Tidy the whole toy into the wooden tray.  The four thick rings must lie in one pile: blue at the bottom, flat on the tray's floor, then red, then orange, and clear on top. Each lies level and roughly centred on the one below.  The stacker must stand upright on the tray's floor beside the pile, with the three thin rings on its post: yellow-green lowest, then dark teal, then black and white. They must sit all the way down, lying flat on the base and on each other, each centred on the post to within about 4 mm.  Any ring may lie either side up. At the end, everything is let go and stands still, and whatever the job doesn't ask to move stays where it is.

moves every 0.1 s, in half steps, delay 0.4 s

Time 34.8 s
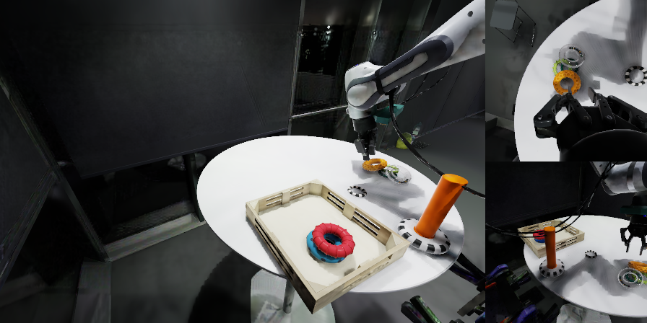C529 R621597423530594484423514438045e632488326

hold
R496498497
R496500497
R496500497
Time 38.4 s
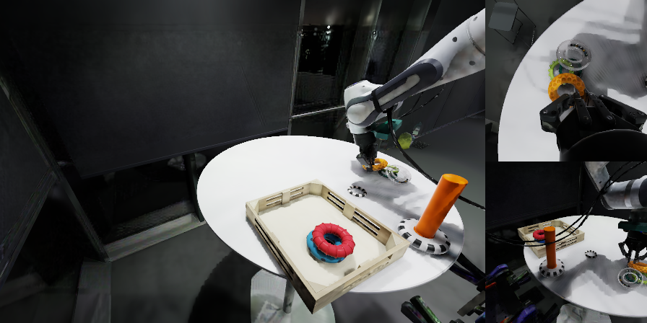C529 R625610421532593482424514437015e631494329

R476426474500506504490
R457430452501512506490
R441440431500516509490
R428456417500518509490
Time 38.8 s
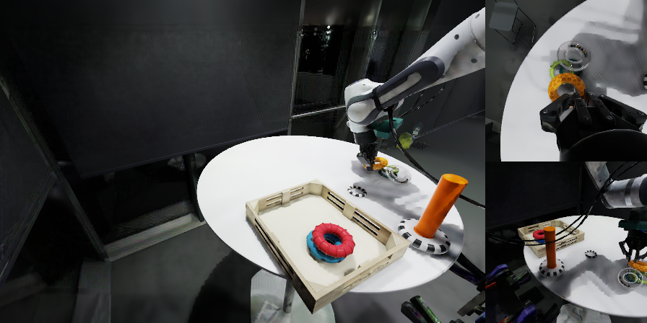C529 R625609421532593482423514437015e632492328

R423472412501518511490
R422482415502518513490
R423488417503518512490
R444492438502514510490
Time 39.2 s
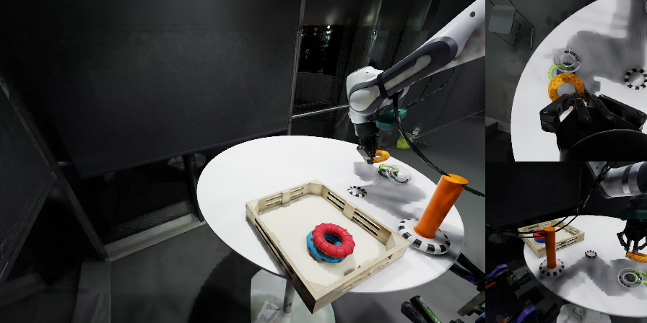C529 R619598415529594483420514442015e631483323

R443492441502514510490
R438492439503516512490
R429492434506518513490
R441492446504512509490
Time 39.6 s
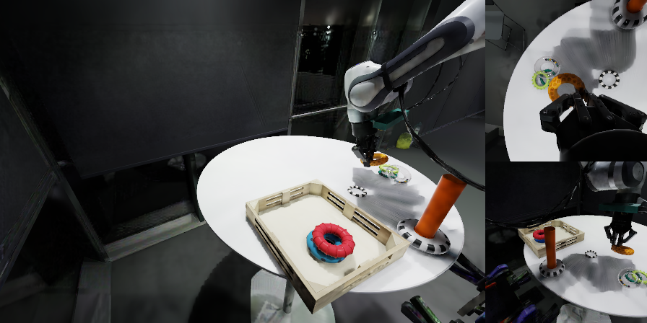C529 R609596404525595482415513449015e630475317

R438490443504512509490
R434488440505514511490
R427490435505516511490
R440490449502514510490
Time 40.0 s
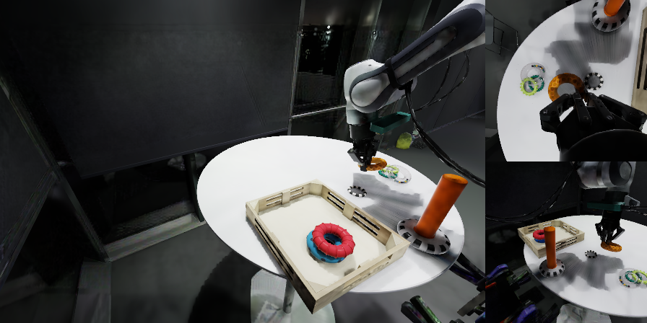C529 R602596397521596483412511455015e629471312

R439490445504514509490
R434490445505514511490
R428490437505516511490
R440490449504512509490
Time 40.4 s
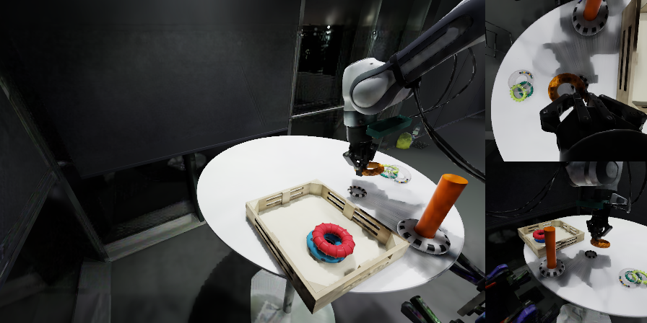C529 R593595387518597484408510461015e628466307

R438488448504512509490
R434488445504514509490
R426488438504516509490
R439488451504514509490
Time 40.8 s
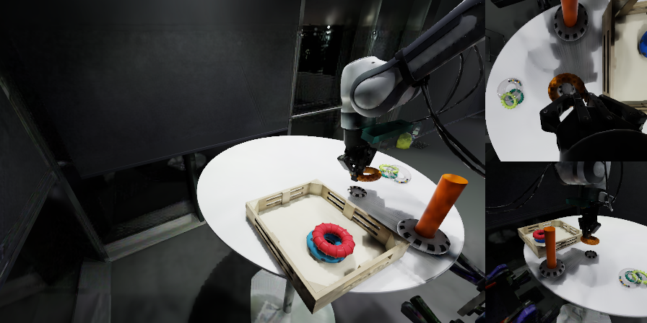C529 R584594379514598486406509467015e627463302

R438488448504514509490
R435488447506514508490
R427486439506516508490
R439488451503512507490
